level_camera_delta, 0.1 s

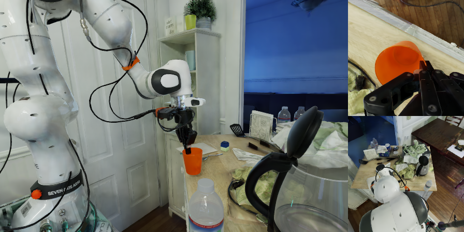R 43 282 687, 8 99 -12, -45 15 88, 4. Camera 384, -1 20 98, 100 4 0

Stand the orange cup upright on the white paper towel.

R495486503501498502496
